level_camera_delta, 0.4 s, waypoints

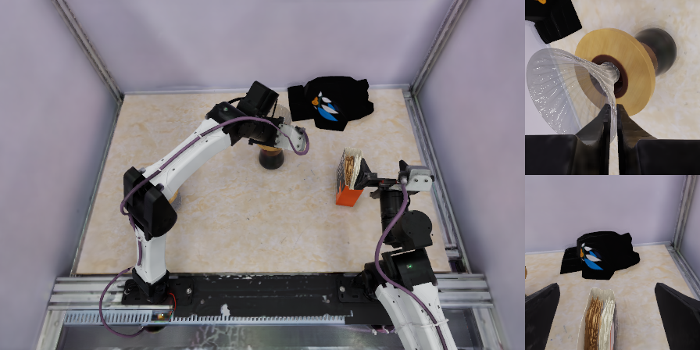R 265 670 401, 5 -19 98, 100 7 -3, 91. L -10 746 553, 47 80 39, -24 53 -81, 5. Camera 955, -3 87 49, 100 4 0

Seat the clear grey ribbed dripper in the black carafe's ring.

R500500500500500500500 L490514489494500503496
